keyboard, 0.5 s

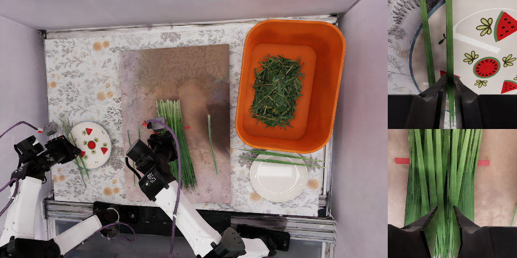R -203 793 -124, -5 92 40, 99 -2 17, 21. L -617 842 -162, -9 96 26, 94 -1 35, 6. Camera 872, -15 99 -8, 99 15 0

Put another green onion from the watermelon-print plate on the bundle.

R> d47 r52 s8 i1 e13 j2 L> d38 r79 w6 i2 e2 j1 x1
